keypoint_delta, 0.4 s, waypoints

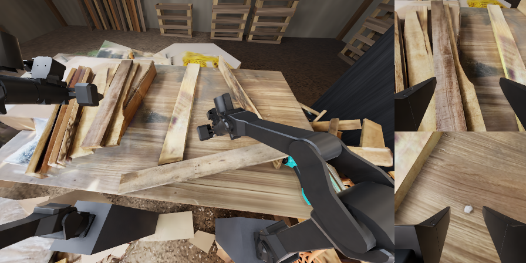R 81 469 347, -16 84 52, 95 -1 31, 45. L -372 265 341, 7 66 75, 100 -1 -8, 86. Camera 536, 0 81 59, 100 0 0

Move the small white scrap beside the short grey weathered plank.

R497523507503500502495500499 L500500500500499500500499500
